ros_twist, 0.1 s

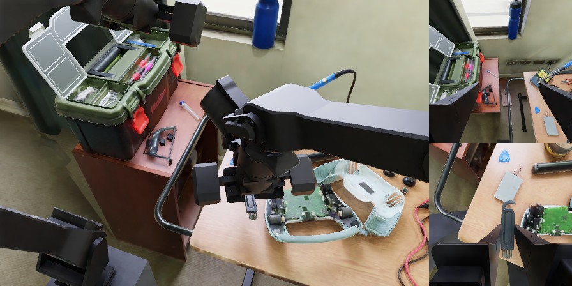R 207 21 78, 23 9 -97, 44 -90 2, 15. L 349 228 283, 76 -1 -65, -2 -100 -1, 86. Camera -108 -30 554, 64 23 -74, 34 -94 0

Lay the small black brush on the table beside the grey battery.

right_twist: {linear: {x: -0.017, y: 0.030, z: -0.176}, angular: {x: -0.04, y: 0.00, z: -0.01}}
right_gripper: {position: 0.009}
left_twist: {linear: {x: 0.000, y: 0.000, z: 0.000}, angular: {x: 0.00, y: 0.00, z: 0.00}}
left_gripper: {position: 0.086}
